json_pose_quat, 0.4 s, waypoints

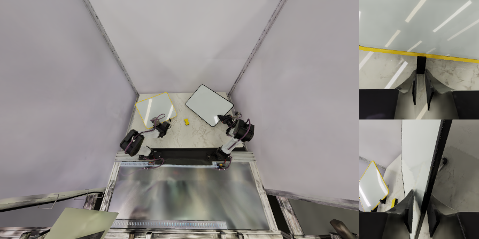R 364 -355 99, 93 36 -6, 18 -61 -77, 19. L 273 256 29, 67 49 -55, 61 -79 4, 13. Camera -165 16 949, 50 2 -86, 1 -100 -2
{"right": {"position": [0.364, -0.355, 0.099], "rotation": [0.401, -0.704, 0.186, -0.556], "gripper": 0.019}, "left": {"position": [0.273, 0.256, 0.029], "rotation": [0.136, -0.831, -0.293, -0.453], "gripper": 0.013}}

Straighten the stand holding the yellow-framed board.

{"right": {"position": [0.365, -0.358, 0.098], "rotation": [0.393, -0.704, 0.184, -0.562], "gripper": 0.007}, "left": {"position": [0.273, 0.254, 0.029], "rotation": [0.128, -0.831, -0.296, -0.454], "gripper": 0.000}}
